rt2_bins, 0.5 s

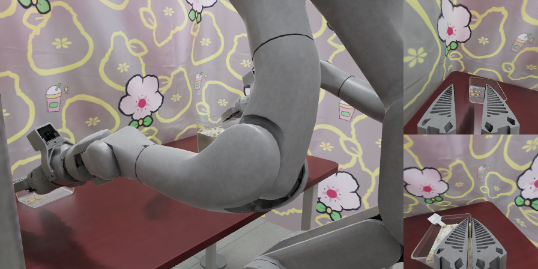R 473 -276 136, 87 -14 -48, -21 -97 -9, 7. L 533 372 92, 92 5 -38, 14 -97 20, 89. Camera -353 692 438, 67 -69 -27, -72 -70 0

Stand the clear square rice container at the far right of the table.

0 162 103 135 130 127 128 255 128 128 128 128 128 128 64
